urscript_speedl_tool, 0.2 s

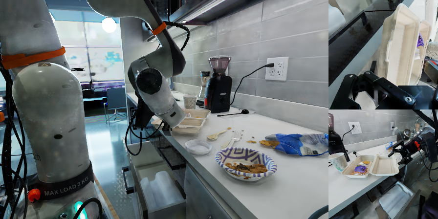R 24 231 721, 19 59 78, 12 -81 58, 82. Camera 290, -1 24 97, 100 4 0

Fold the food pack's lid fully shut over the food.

speedl(in_tool([0.003, -0.003, 0.025, 0.00, 0.00, 0.00]), a=5)
rq_move(0)
